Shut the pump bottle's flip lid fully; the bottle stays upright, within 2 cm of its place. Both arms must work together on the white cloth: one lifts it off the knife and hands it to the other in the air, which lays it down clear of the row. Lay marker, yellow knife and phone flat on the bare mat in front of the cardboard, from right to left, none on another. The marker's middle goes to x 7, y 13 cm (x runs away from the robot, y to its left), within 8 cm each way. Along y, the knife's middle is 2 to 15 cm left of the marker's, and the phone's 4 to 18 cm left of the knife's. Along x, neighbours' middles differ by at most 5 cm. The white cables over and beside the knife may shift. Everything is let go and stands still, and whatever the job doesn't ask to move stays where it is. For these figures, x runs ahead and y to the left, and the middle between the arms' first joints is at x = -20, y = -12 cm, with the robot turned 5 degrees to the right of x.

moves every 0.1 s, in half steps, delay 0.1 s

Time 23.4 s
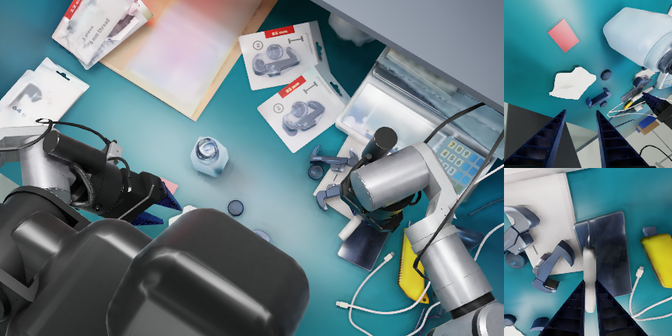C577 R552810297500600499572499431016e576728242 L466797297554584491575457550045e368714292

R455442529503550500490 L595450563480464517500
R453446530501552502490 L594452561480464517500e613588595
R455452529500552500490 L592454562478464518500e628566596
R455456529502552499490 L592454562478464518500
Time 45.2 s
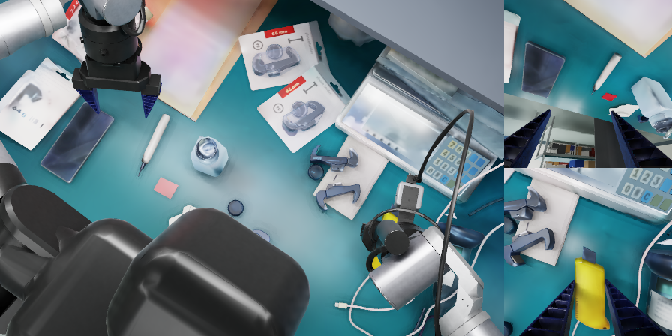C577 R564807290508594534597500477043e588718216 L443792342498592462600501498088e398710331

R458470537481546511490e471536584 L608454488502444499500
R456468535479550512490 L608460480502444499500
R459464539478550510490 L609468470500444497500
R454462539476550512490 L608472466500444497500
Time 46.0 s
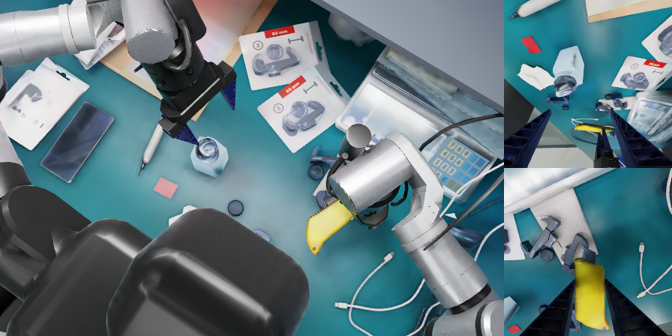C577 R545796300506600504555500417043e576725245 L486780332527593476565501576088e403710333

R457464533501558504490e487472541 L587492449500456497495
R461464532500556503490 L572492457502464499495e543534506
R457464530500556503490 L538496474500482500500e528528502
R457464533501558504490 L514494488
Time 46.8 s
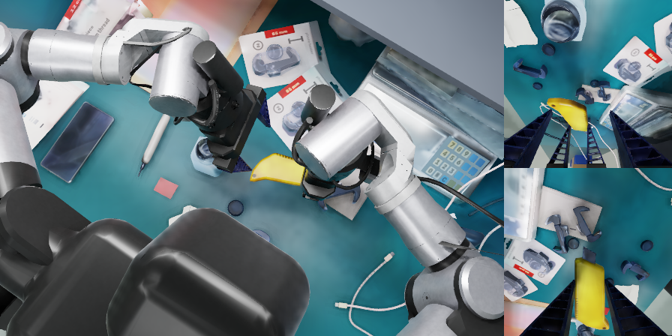C577 R527783311501600500473500404043e568719258 L503779322534593485538501592084e412716335

R485484513501520502490
R497492510e502482506
R502496506e503482505
R506496505
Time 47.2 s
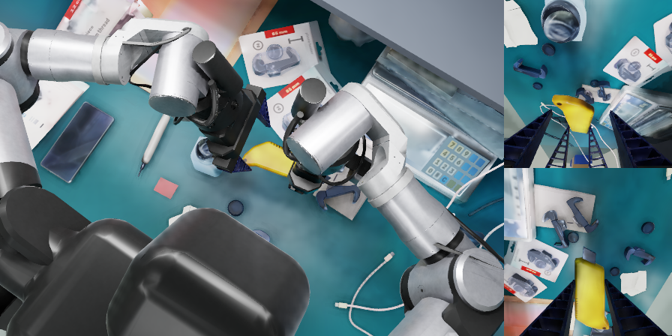C577 R523781313499600500462499408043e567717261 L503779322534593485538501592084e411716335

R502496503
R502496503
R502498503
R502498503
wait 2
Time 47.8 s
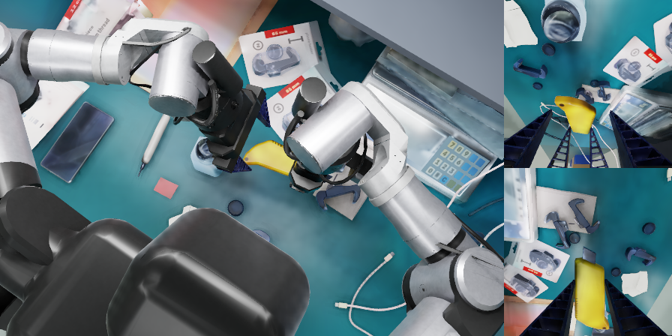C577 R524781313500600500462500408043e567717261 L503779322534593485538500592084e412716335

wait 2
L515504494
L532508487
L542510483
L543512482
L543512482
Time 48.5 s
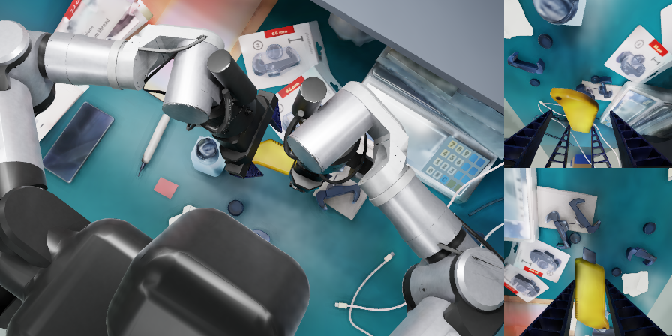C577 R524781313500600500462500408043e567716261 L510780320534593486538500592084e418719335

L541512481
L523508491500500500460
L508504497500500500460
L501502502500500500460
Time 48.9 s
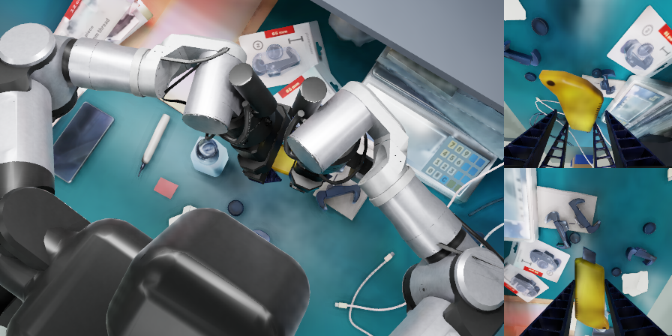C577 R524781313500600500461500408043e567716261 L516782317534593485539500592061e424721335

L501502502500500500460
L501502502500500500460
L501502502500500500460
L501502502500500500460
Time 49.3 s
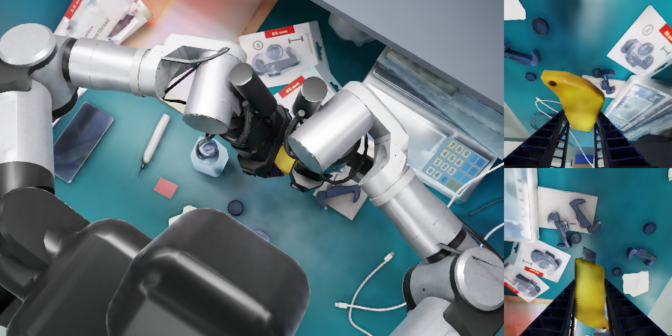C577 R524781313500600500461500408043e567716261 L516782317534593485539500592050e424721335

hold
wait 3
R499500498500498500518
R499500498500498500518
R499500498500500500516
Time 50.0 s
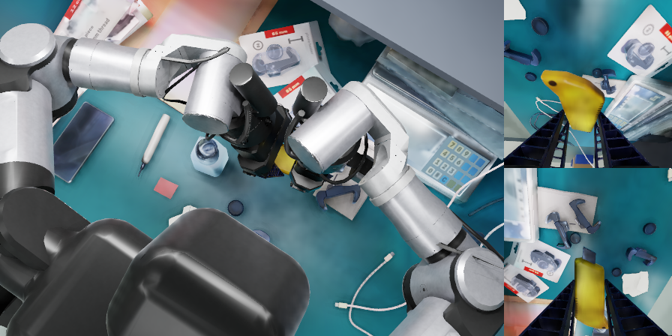C577 R524781313499600500462500408050e567716261 L516782317534593485539500592050e424721335

R502500503
hold
hold
hold
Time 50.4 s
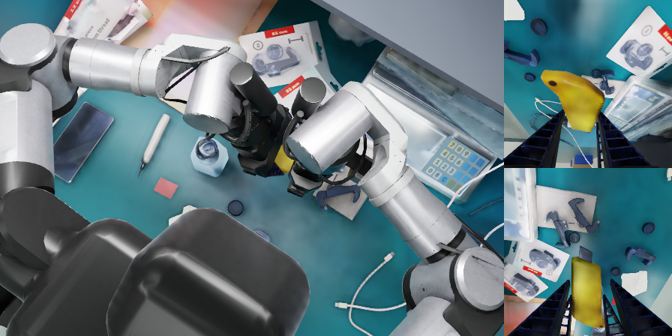C577 R524781313500600500462500408059e568716260 L516782317534593485539500592050e423721335

R521484492 L474498508
R542470483 L451498520
R572466474 L423498527501516502490
R588472465e563454444 L411496523500536500490
R587484464e560452443 L402494524500546500490
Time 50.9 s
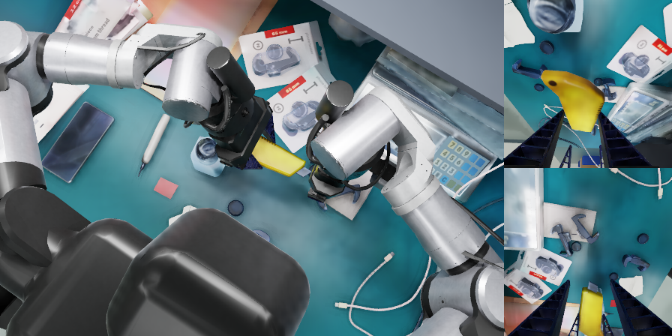C577 R534776309499600500462500408059e574713255 L504782320532593482548500588050e414718335

R577490471 L399496527500550500490
R538496481 L397496528500554500490e454482486
R511498495 L396496529500554503490e462486488
R496500501 L398496525498552501490
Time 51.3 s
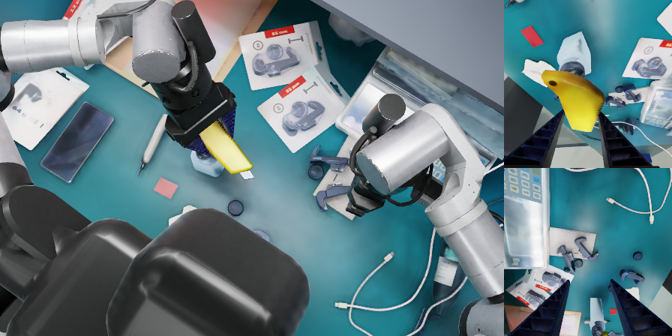C577 R546774304500600500461500408059e582707247 L484781325523593470579500561050e403712333

Re504476502 L399496527500554500490
Re506472501 L404506523501554502490
R507498500 L410512521500554503490
R499500498 L412528518500554503490
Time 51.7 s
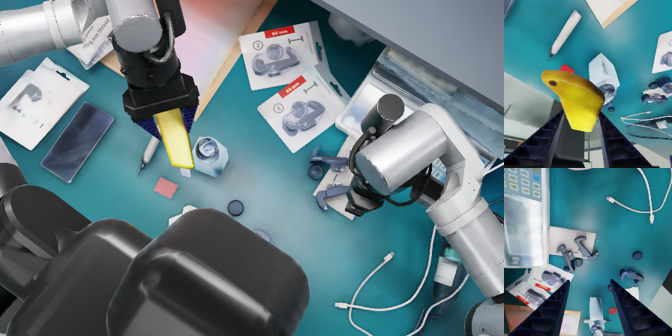C577 R546774304500600500462500408059e582704247 L464781329509593464597500523050e399709331

L413542519500554503490
L420560515498556501490
L428572512498556501490
Re501480502 L434580510498554504490
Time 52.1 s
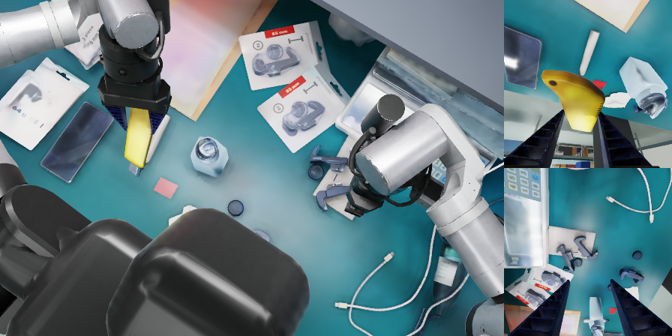C577 R546774304500600500462500408059e582704247 L447791333494593464598499481050e399711331

Re501480502 L440582508498554504490
L458576503498536501490e512522499
L474570501498516501490e510520498
L485564503500506503490
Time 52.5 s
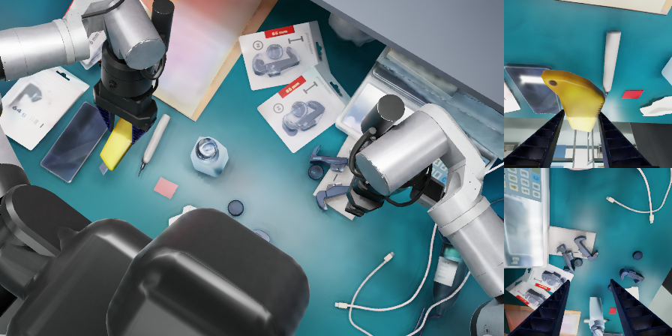C577 R546774304500600500462500408059e583702247 L438807335482593467587500451050e401717330

L493562500
L494536499
L494512499
hold
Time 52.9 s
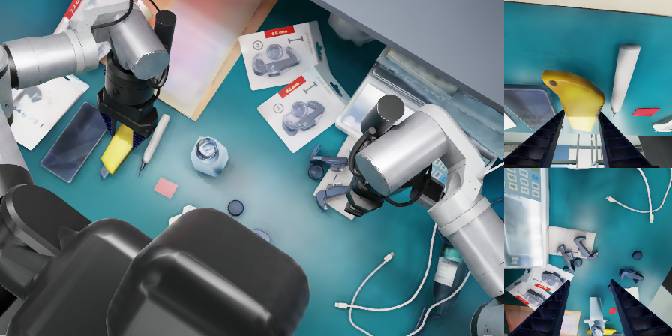C577 R546774304500600500462500408059e583702247 L436816335480592467586500449050e404722329

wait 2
L497506500
L499514498
L499518498
L497518500
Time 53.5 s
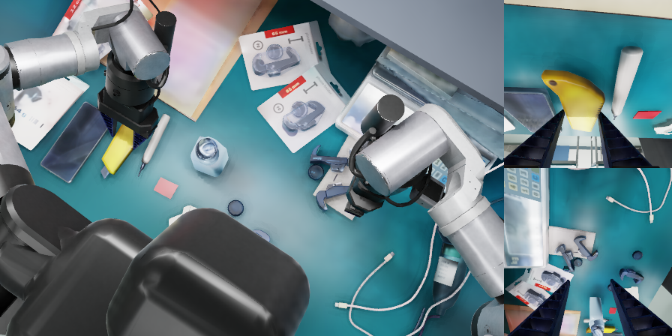C577 R546774304500600500462500408059e583702247 L436818335480592467586500449050e404723329

L497510500
L499504498
hold
hold
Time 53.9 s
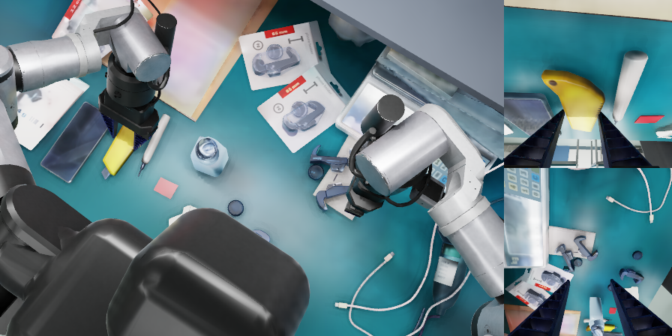C577 R546774304500600500462500408059e583702247 L436819335480592467586500449050e405724329

L497500500500500500514
L497500500500500500512
L497500500500500500510
hold
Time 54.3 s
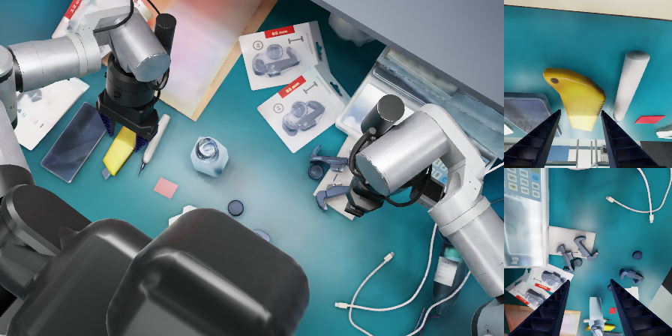C577 R546774304500600500462500408059e583702247 L436820335480592467586500450060e405723329

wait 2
L500472500
L500446500
L502414510
L501396516
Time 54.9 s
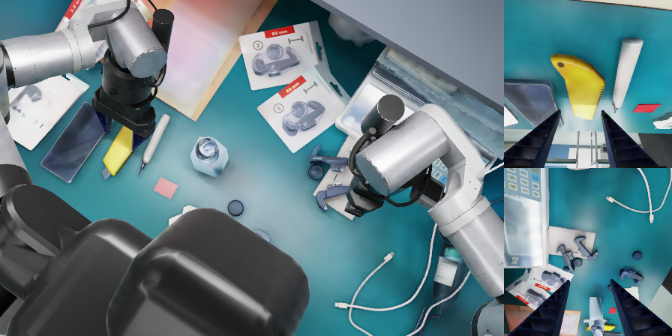C577 R546774304500600500462500408059e583702247 L435812334480592466586500450060e402719330

L499402523
L496420522
L498456514
L502486506
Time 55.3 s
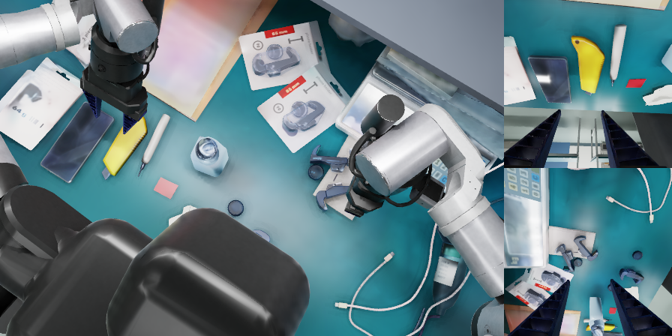C577 R546774304500600500462500408059e583702247 L435795338480592467586500450060e399710331

hold
hold
hold
hold
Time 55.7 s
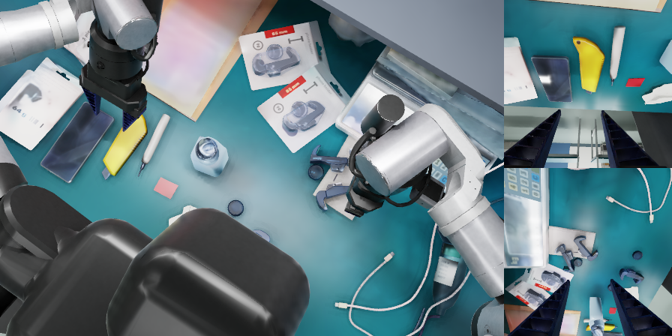C577 R546774304500600500462500408059e583702247 L435794338480592467586500449060e399709331

hold
hold
hold
hold
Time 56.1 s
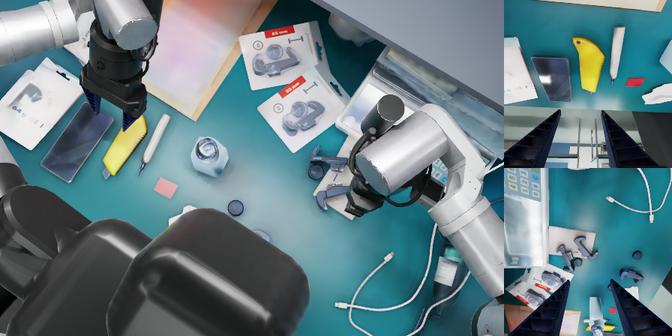C577 R546774304500600500462500408059e583702247 L435794338480592467586500449060e399709331

hold
hold
hold
hold
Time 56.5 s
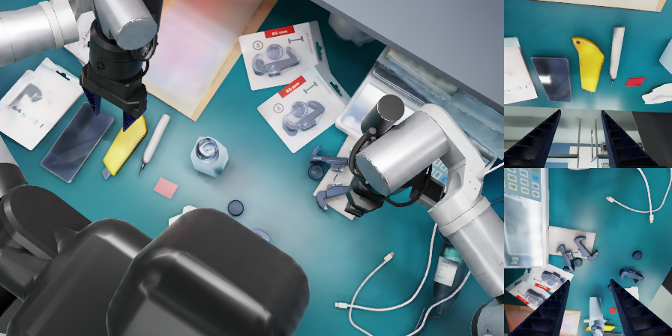C577 R546774304500600500462500408059e583702247 L435794338480592467586500449060e399709331

done
